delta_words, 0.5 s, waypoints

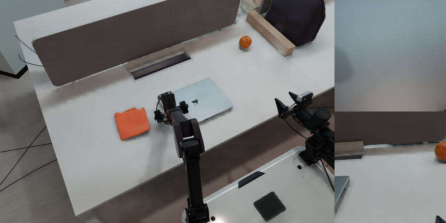R 537 940 746, -48 1 88, 88 7 48, 88. L 28 1091 776, 2 76 65, 94 -24 25, 88. Camera 1115, 0 82 58, 100 -1 0

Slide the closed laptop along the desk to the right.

L right 1 down 11 away 1 tipaway 0
